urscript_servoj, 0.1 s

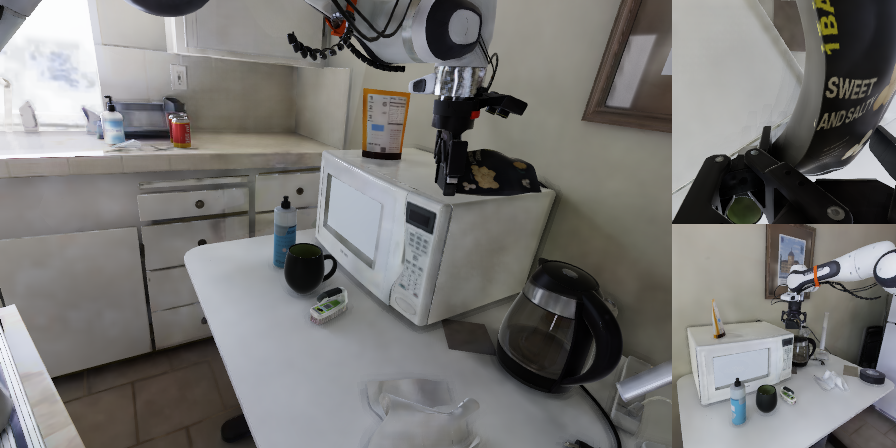R joints -28 40 18 -66 -14 108 -140, 727 -227 342, 6 -5 -100, -79 -62 -2, 81. Camera 69 -517 526, 71 60 -38, 67 -74 9
servoj([-0.4900, 0.6920, 0.3065, -1.1530, -0.2414, 1.8918, -2.4360])
rq_move(20)

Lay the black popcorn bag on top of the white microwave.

servoj([-0.4143, 0.7707, 0.3321, -1.0314, -0.2728, 1.8537, -2.5382])
rq_move(23)
